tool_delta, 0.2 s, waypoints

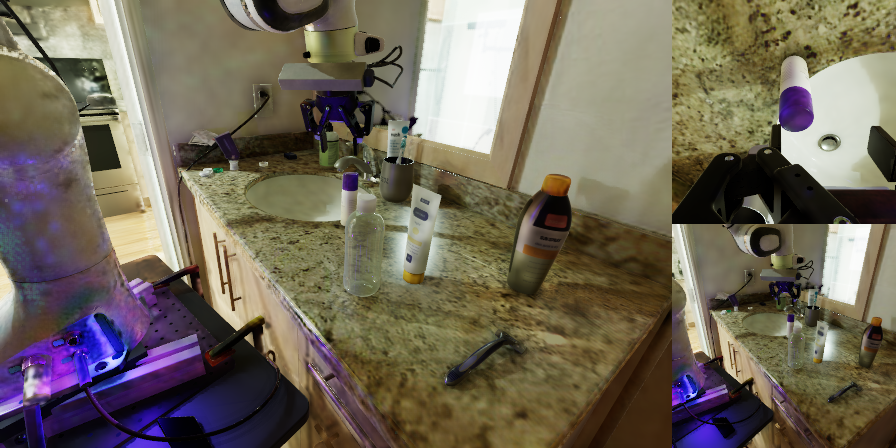R 11 154 651, 10 98 20, -94 2 34, 66. Camera 327, 1 45 90, 100 -2 0

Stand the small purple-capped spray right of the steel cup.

R493483512496495497501
